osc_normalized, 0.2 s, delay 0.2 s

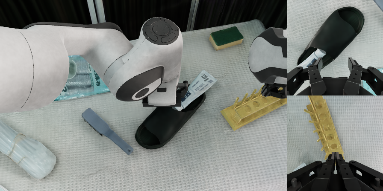R 432 -410 173, 0 0 -100, -100 4 0, 2. L 491 -136 111, 9 -8 -99, 21 98 -6, 55. Camera 100 -11 849, 48 -9 -87, -18 -98 0

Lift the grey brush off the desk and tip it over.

[0.000, 0.000, 0.000, 0.000, 0.000, 0.000, 0.99, -0.056, 0.136, 0.002, 0.000, 0.024, 0.224, -0.29]
